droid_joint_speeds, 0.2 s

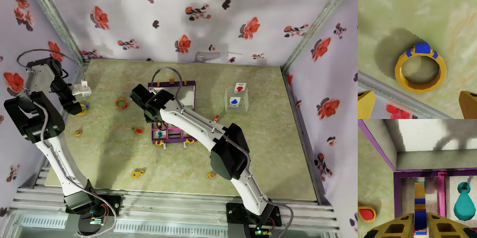R joints 53 131 121 -61 17 44, 350 83 103, 41 7 -91, 12 -99 -2, 10. L joints 23 135 118 -74 -1 79, 413 491 48, -2 1 -100, -81 -58 1, 81. Camera -21 -15 784, 47 2 -88, 6 -100 1

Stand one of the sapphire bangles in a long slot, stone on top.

[0.00, 0.00, -0.06, 0.07, 0.02, 0.03, 0.95, 0.00, 0.00, 0.00, 0.00, 0.01, 0.00, 0.19]
